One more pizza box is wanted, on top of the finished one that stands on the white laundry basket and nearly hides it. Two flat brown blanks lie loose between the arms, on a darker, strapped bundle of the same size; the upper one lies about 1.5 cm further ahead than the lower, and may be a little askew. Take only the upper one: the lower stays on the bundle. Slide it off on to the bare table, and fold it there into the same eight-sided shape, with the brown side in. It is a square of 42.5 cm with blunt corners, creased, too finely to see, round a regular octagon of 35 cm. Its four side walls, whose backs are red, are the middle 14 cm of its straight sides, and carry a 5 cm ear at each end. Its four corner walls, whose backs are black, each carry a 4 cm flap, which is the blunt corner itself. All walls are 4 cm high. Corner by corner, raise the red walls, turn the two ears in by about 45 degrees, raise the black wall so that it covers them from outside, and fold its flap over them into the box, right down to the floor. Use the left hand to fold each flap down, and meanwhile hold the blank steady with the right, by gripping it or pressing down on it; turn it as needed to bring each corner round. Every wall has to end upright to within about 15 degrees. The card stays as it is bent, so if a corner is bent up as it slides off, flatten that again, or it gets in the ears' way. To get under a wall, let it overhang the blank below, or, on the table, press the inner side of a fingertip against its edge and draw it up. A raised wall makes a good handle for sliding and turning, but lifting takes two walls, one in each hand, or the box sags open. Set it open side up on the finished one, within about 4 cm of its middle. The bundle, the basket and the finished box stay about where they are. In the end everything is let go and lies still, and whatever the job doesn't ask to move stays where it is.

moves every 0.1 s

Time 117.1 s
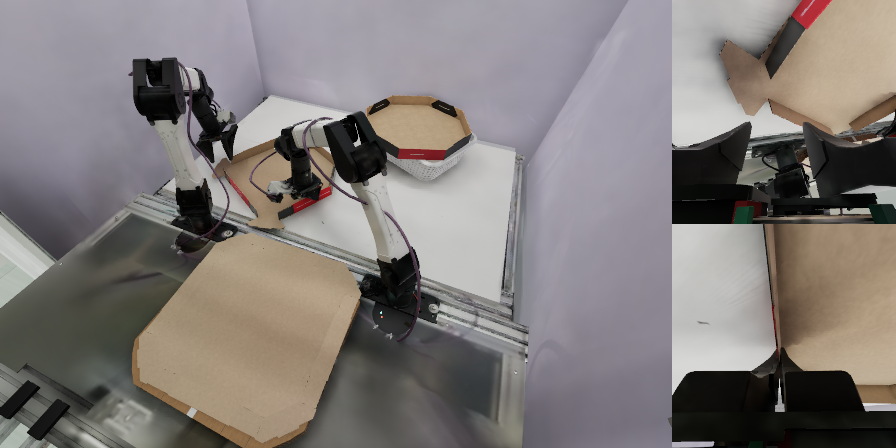C549 R486686433501600499440502580002 L407673469525597495596475488070

hold
hold
R499499501 L507509509
R500499501 L513517519
L516528519
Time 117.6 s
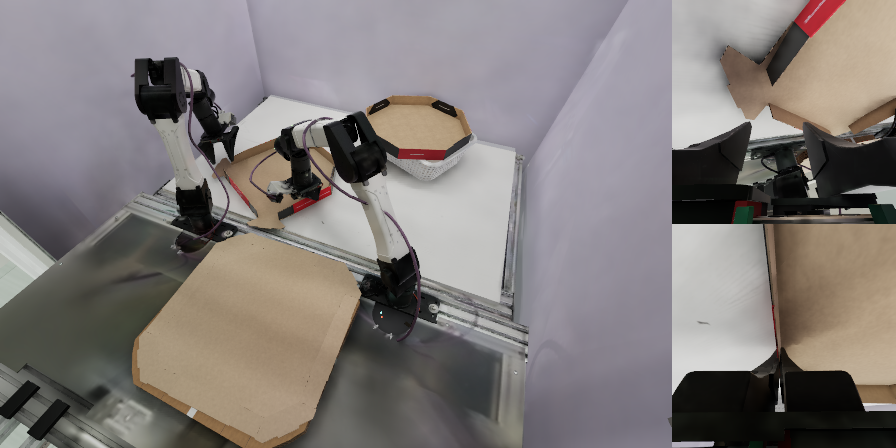C549 R486686433501600499440502580002 L408676470525597493596474490070

L518534516
L514529513504500499500
L510525508503500499500
L507520507
